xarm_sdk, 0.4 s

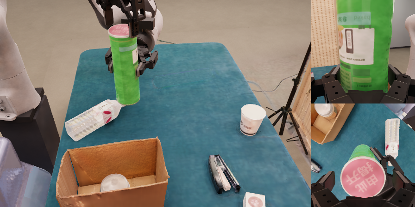R 406 62 381, -2 -1 -100, -66 75 1, 85. L 408 58 269, -24 -97 0, -97 24 0, 63. Camera 466 -561 660, 2 77 -63, 100 -4 -1
right.set_servo_cartesian([406.0, 61.8, 380.7, 179.6, -1.1, -138.9])
right.set_gripper_position(849)
left.set_servo_cartesian([407.9, 58.0, 269.4, 164.2, -89.8, -88.1])
left.set_gripper_position(630)

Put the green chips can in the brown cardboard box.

right.set_servo_cartesian([408.5, 63.7, 359.1, 179.9, 0.0, -139.0])
right.set_gripper_position(850)
left.set_servo_cartesian([408.0, 58.1, 269.3, 153.0, -89.8, -76.9])
left.set_gripper_position(236)
